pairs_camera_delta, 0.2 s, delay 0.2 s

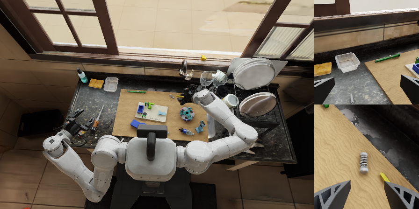R 170 -50 1310, -54 -8 84, 66 -66 36, 41. L -424 60 1087, 42 -63 65, 90 40 -19, 90. Camera 1209, 1 -47 -88

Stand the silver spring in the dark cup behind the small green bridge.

R: position x=-8 y=+1 z=+10 rotation rx=-0.3 ry=-0.8 rz=-1.5 grip=-2
